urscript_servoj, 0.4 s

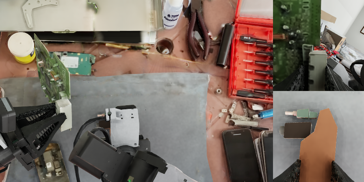R joints 60 114 77 -35 23 52, 269 27 35, 47 4 -88, 7 -100 -1, 37. L joints -7 83 15 69 50 -25, 297 142 182, 54 -84 3, -77 -48 41, 25. Camera 129 60 872, 29 -8 -95, -2 -100 8
servoj([1.0496, 1.9928, 1.3369, -0.6089, 0.3969, 0.9089]) # right
rq_move(155) # right
servoj([-0.1144, 1.4418, 0.2612, 1.2129, 0.8757, -0.4378]) # left
rq_move(186) # left

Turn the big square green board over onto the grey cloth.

servoj([1.0543, 2.0531, 1.3560, -0.5869, 0.4249, 0.9231]) # right
rq_move(255) # right
servoj([-0.1039, 1.4294, 0.2668, 1.3154, 0.8148, -0.4599]) # left
rq_move(255) # left
